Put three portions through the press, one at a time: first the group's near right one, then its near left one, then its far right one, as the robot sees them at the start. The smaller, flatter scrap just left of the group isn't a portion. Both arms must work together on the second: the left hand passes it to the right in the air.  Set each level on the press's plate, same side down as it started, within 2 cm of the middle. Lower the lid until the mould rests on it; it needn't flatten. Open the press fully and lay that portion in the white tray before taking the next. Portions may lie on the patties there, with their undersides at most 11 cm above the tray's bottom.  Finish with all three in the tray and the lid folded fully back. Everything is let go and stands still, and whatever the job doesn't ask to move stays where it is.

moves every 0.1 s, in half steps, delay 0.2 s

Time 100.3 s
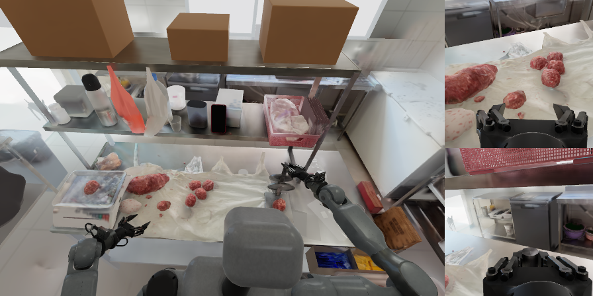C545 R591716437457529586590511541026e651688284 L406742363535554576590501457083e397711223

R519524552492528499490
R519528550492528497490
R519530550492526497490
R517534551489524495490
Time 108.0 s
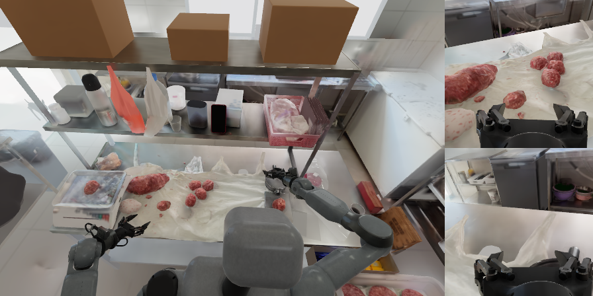C545 R578756449457550576590513542088e644686312 L406742363535554576590501457083e397711223

R537496360501468492500e531530368
R550504356497472486500e522518371
R559508360494476482500e512508376
R564512369492482481500e503500387
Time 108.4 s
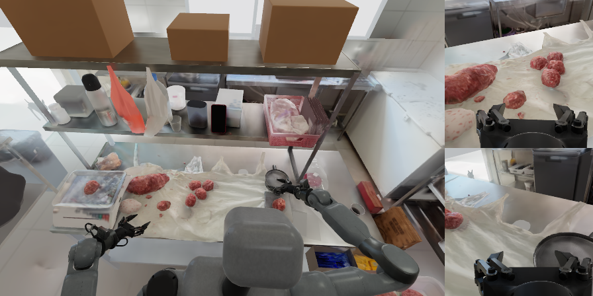C545 R582756421442554561576507565088e650693288 L406742363535554576590501457083e397711223

R561514384490486481500e499494402
R553510402492490483500e494490420
R541506426493494487500e494490440
R526506453493496493500e495492464
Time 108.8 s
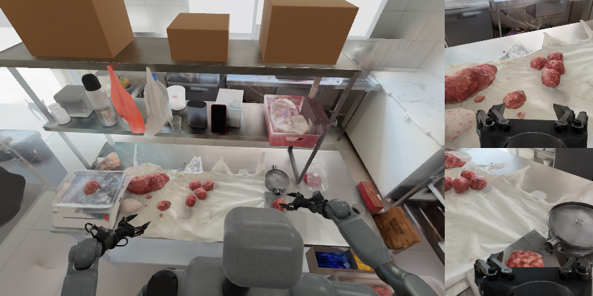C545 R594759397444565551568501574088e651693270 L406742363535554576590501457083e397711223

R510500481e498496484
R501500494
hold
hold
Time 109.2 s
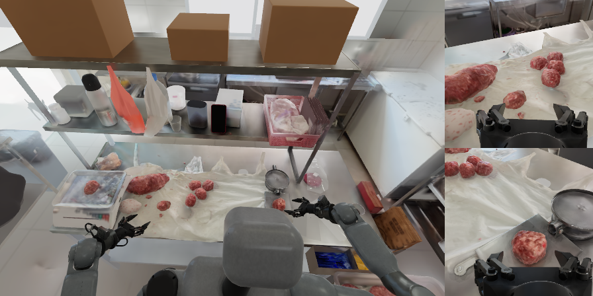C545 R597760391445568548567501575088e651692265 L406742363535554576590501457083e397711223

hold
R483520514
R473542529
R465552530
R468546525
R474536521
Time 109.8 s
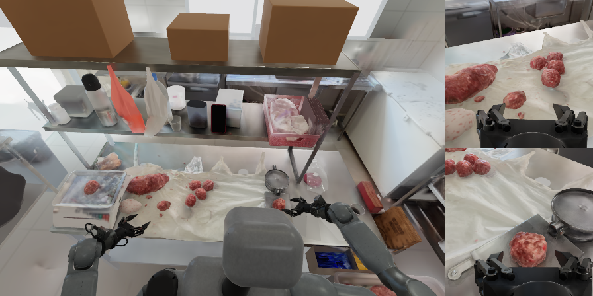C545 R594765396446568549567500575088e651692269 L406742363535554576590501457083e397711223

R485522511
R489518509
R491518511
R487520509
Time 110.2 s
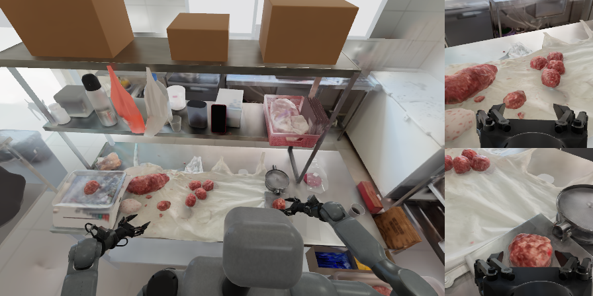C545 R590770399445568548566500575088e652693275 L406742363535554576590501457083e397711223

R491516509
R493514507
R495512507
R492510505
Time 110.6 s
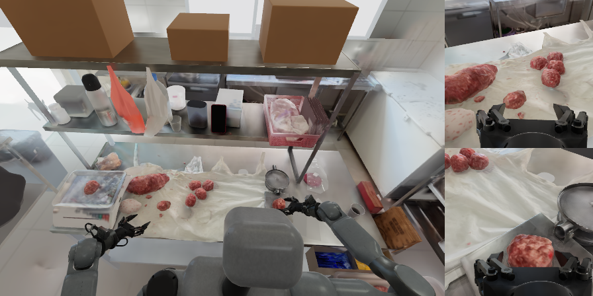C545 R589773400445568548566500575088e652694278 L406742363535554576590501457083e397711223

R494510505
R494510505
R496510504
R496506504
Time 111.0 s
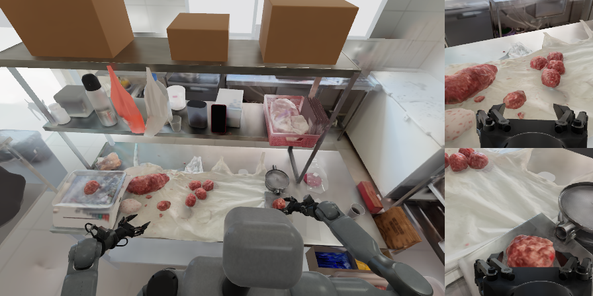C545 R587775401445568548566500575088e652694280 L406742363535554576590501457083e397711223

hold
hold
hold
hold
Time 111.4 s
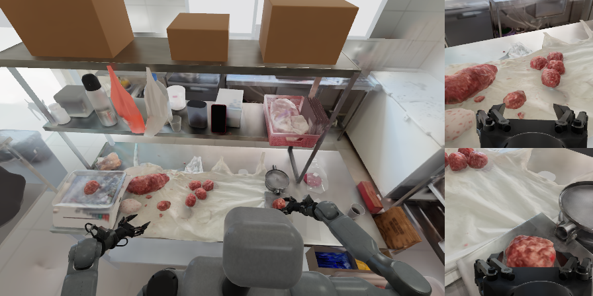C545 R587775402445568548566501575088e652694280 L406742363535554576590501457083e397711223

R500500500500502500461
R500500500500500500461
R498500498500500500472
R500502498500500500487
R500500498500500500489
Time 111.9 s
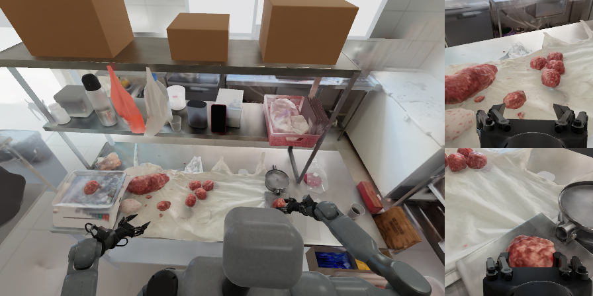C545 R587775402445568548566501575062e652694280 L406742363535554576590501457083e397711223

R500500498500500500489
R500500500500500500489
R517466490502504502490
R532430483504510504490
R552410481511518505490
R560410478515522507490
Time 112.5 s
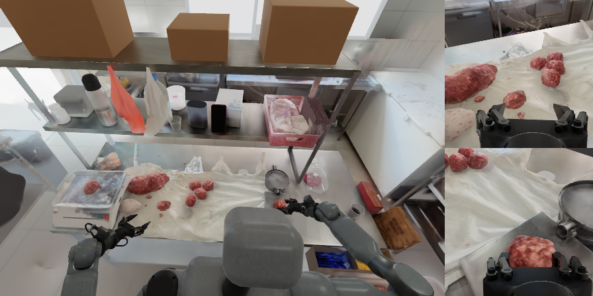C545 R590771399446568550569502573061e651693274 L406742363535554576590501457083e397711223

R570422471515524507490
R573424469515524507490
R575426467515524507490
R575426467515524509490
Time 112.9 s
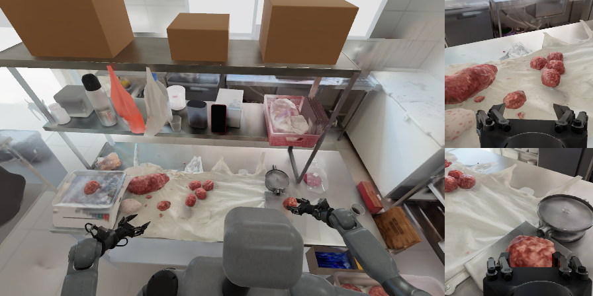C545 R601756394451560563579499562061e648690256 L406742363535554576590501457083e397711223

R577428466515526509490
R577430466515526507490
R577432464515524507490
R577430464515524507490
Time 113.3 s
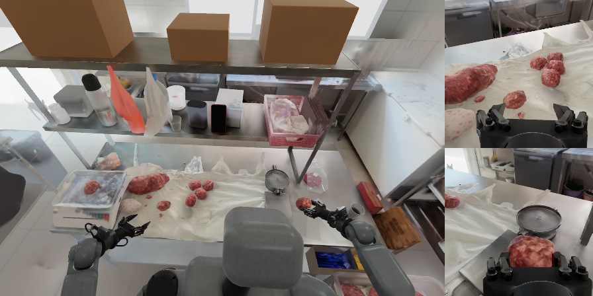C545 R616743387460551576588500547061e642689238 L406742363535554576590501457083e397711223

R548456477508514503490
R517480492504506500490
R500492502
R500492502
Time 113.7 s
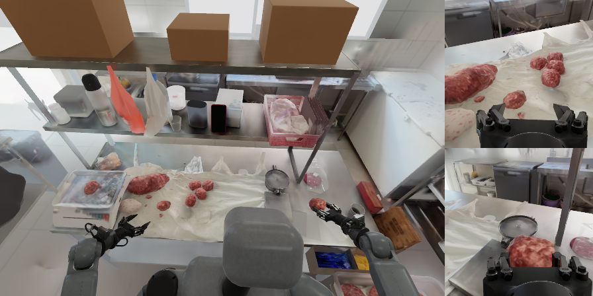C545 R625735382466546582593500538061e636690228 L406742363535554576590501457083e397711223

R500492502
R500492502
R500494502
hold
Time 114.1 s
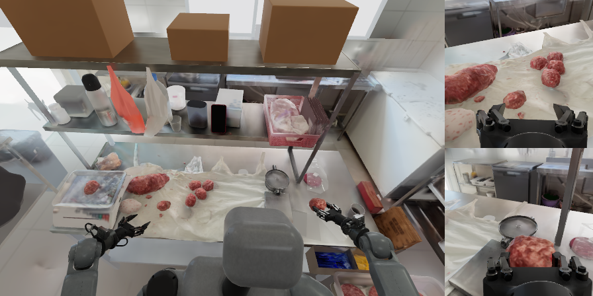C545 R625734382467546582593499538061e636690228 L406742363535554576590501457083e397711223

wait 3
R518502494e498502496
R564510474499506494490e486506479
R627526441499516486490e468514457
R677546400494524482490e450526437
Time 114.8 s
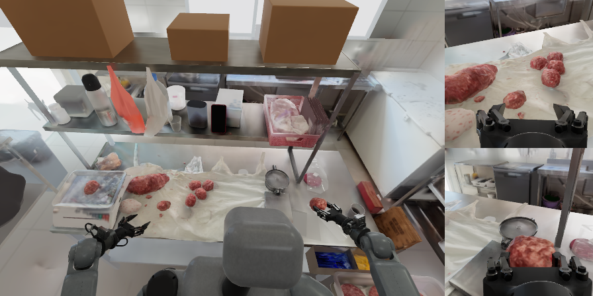C545 R627734381467546583593499538061e635690227 L406742363535554576590501457083e397711223

R705570352488530481490e433536426
R708596303482534484490e418546422
R686626259475536490490e406554423
R603582343484524500490e441534455
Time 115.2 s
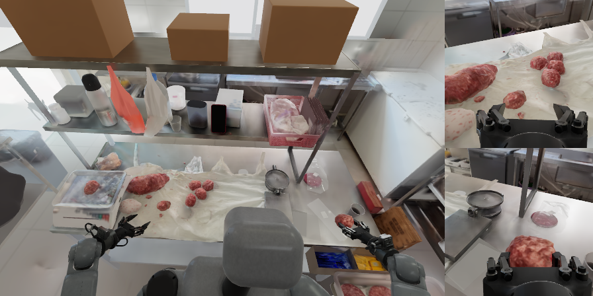C545 R666748353489556582596486522061e624696215 L406742363535554576590501457083e397711223

R572596330482522504490e438536462
R553640276473520507490e422550457
R543608325481522508490e439536468
R507602343485520511490e441536476
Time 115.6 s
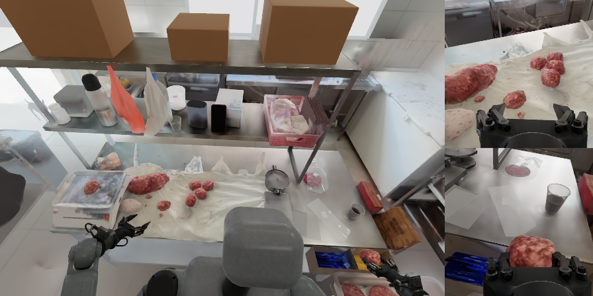C545 R685772312501570572599488510061e611705205 L406742363535554576590501457083e397711223

R479622325479514516490e438542478
R470630314478520520490e434540480
R471578390487512513490e459526488
R484532459495504507490e483510496
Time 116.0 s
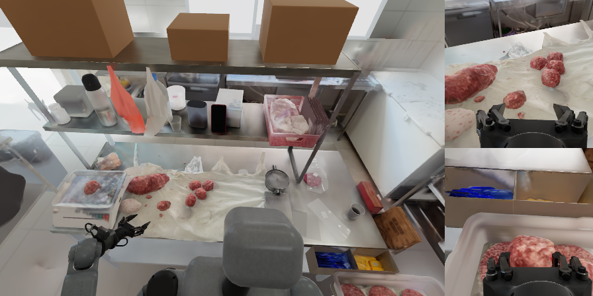C545 R684791283502578563600497500061e600711200 L406742363535554576590501457083e397711223

R495508492
hold
hold
hold
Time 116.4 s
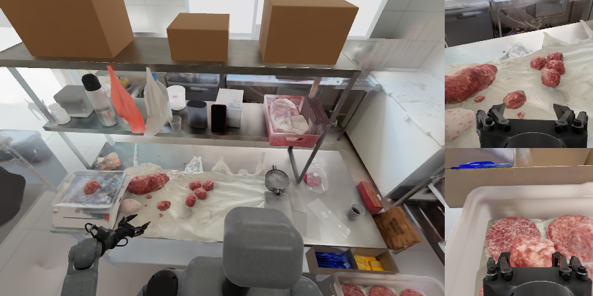C545 R681797274501580560600501497061e595714199 L406742363535554576590501457083e397711223

hold
R500522518
R501542536
R499532532
R501528526
R504532524
R501534526
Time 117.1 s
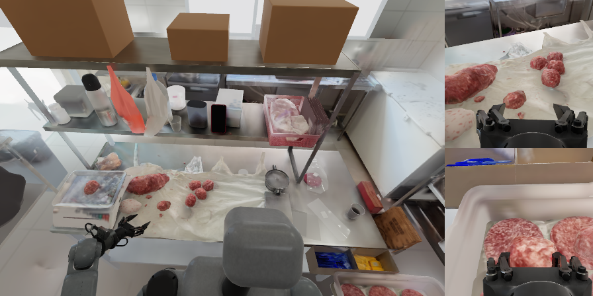C545 R682804280501580559600501497061e598718201 L406742363535554576590501457083e397711223

R500520516
R501518508
R503520506
R503520506
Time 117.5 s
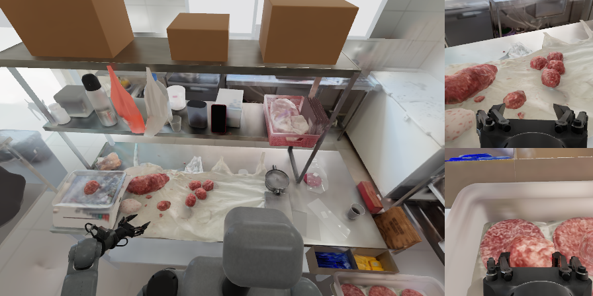C545 R681809283501580560600502497061e599721203 L406742363535554576590501457083e397711223

R503516506
R502514504
R500512504
R500510504
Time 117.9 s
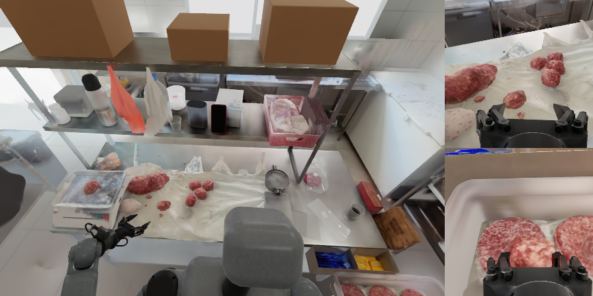C545 R682812284500580560600502497061e600722204 L406742363535554576590501457083e397711223

R502510504
R502510502
R502510500
R500508498
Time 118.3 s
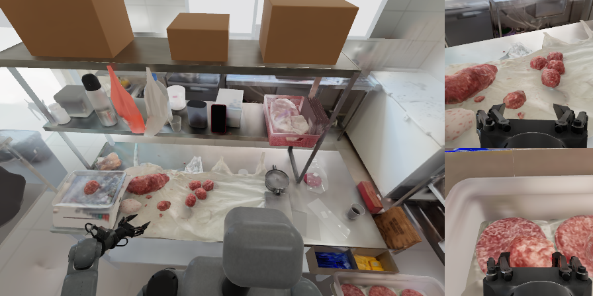C545 R682814285500580560600502497061e600723204 L406742363535554576590501457083e397711223

R500506498
R500504498
R500504498
R500504498
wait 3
R500502498500500500529
R500500498500500500529
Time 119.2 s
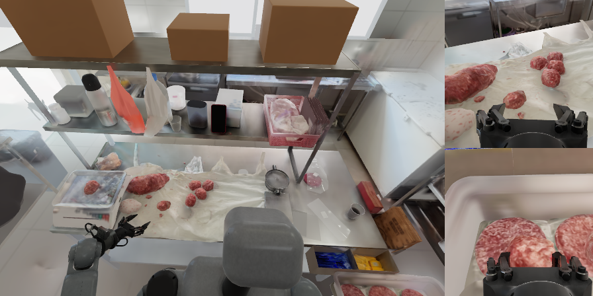C545 R682814285501580560600501497061e600724204 L406742363535554576590501457083e397711223

R500500500500500500521
R500498502502500500506
R500498500
hold
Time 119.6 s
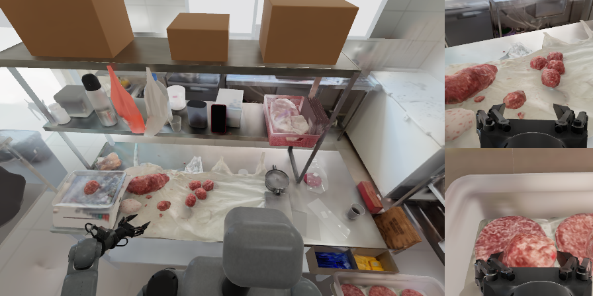C545 R682815285501580560600501497088e600724204 L406742363535554576590501457083e397711223

hold
R491454515504498500500
R482412526506498499500
R474398541510494499500
R465406550514492501500
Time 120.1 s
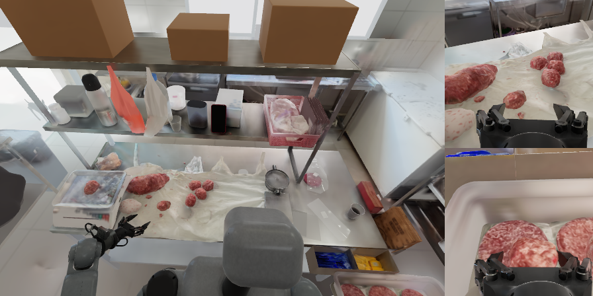C545 R680807288500579562600502497088e599722203 L406742363535554576590501457083e397711223

R459414558516494500500
R456416561516494498500
R452420565516492500500
R450422567514492501500
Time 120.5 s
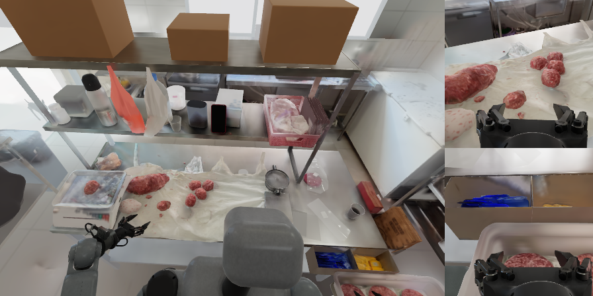C545 R672788300497571570600502502088e595720201 L406742363535554576590501457083e397711223

R450424569514492501500
R449424573516492498500
R449428573518494498500
R447428575518492500500
